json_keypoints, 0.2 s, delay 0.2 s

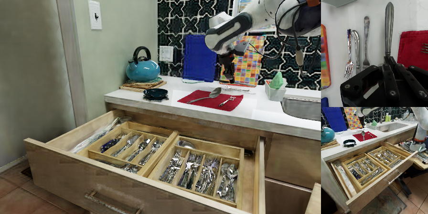R 601 -481 78, -18 -36 -92, -24 92 -31, 9. Camera 140 527 298, 66 -67 -34, -71 -71 0
{"arm": {"points": [622.5, -438.4, 188.1, 604.5, -494.3, 82.5, 597.6, -467.9, 73.6]}}

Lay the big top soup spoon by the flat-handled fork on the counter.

{"arm": {"points": [616.1, -475.9, 157.0, 599.3, -531.6, 51.5, 594.4, -513.5, 44.7]}}
